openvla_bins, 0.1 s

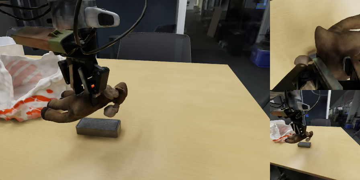R -118 23 442, 1 89 45, -85 -23 47, 44. Camera 352, -2 -89 -45

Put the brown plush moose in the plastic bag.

112 115 137 129 138 133 10
